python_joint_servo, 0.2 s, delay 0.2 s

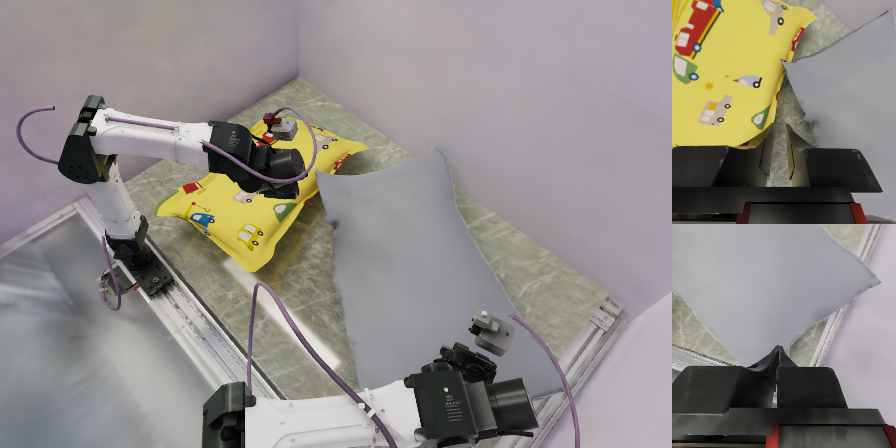R joints -37 70 68 -63 -34 -47, 245 -395 217, 62 24 -75, 33 -94 -3, 1. L joints -44 96 85 -56 -42 -72, 330 106 196, 67 28 -69, 53 -83 18, 19. Camera -17 -402 951, 39 41 -83, 72 -69 0
right.servo_j([-0.650, 1.214, 1.189, -1.106, -0.599, -0.828])
right.gripper.move(0.001)
left.servo_j([-0.775, 1.680, 1.482, -0.978, -0.734, -1.257])
left.gripper.move(0.019)

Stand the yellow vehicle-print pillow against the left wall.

right.servo_j([-0.748, 1.381, 1.310, -1.237, -0.577, -1.098])
right.gripper.move(0.000)
left.servo_j([-0.791, 1.909, 1.726, -1.236, -0.704, -1.417])
left.gripper.move(0.000)
